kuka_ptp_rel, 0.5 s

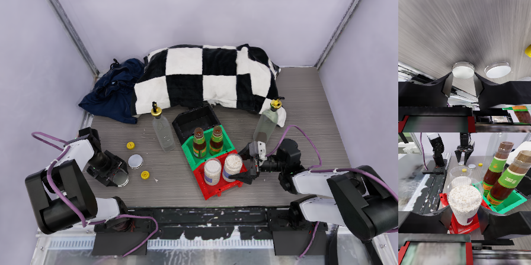R joints 19 75 6 53 -68 -15, 166 -83 100, 4 99 -10, 100 -4 0, 60. L joints 22 79 37 -47 0 -36, 161 347 21, 0 0 -100, 85 -53 0, 56. Camera -114 15 854, 49 2 -87, -1 -100 -3

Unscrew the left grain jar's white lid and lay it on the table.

R: PTP_REL {A1 0.00, A2 0.11, A3 -0.47, A4 1.32, A5 0.11, A6 0.70}
R: GRIP(43.6)
L: GRIP(40.0)
